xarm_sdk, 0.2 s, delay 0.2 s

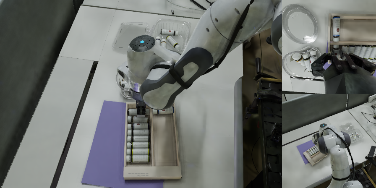R 595 -146 23, -1 0 -100, -16 99 0, 25. Camera 498 471 996, 9 -58 -81, -99 -16 0
arm.set_servo_cartesian([594.6, -146.4, 23.4, 179.8, -0.3, -170.6])
arm.set_gripper_position(252)

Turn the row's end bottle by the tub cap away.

arm.set_servo_cartesian([593.9, -139.8, 22.0, 179.9, -0.2, -170.6])
arm.set_gripper_position(413)
